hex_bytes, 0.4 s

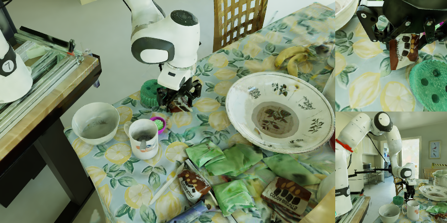R 35 731 615, -1 100 0, -95 -1 -31, 74. Camera 749, 0 77 63, 100 0 0

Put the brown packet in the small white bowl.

7FD802795800800800218
